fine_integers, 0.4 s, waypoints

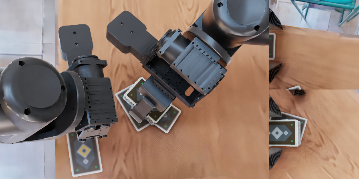R 314 24 31, 0 0 -100, 72 -70 0, 64. L 273 158 8, 0 1 -100, 14 -99 -1, 68. Camera 150 194 696, 26 -20 -94, -6 -98 19
31411,2352,3125,-28944,-12187,-56,6398,27345,15803,764,-31278,-2150,22,6807

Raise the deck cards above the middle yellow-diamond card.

31528,2410,3700,-28952,-12175,-80,6538,27335,15896,1843,-31271,-2163,26,6978
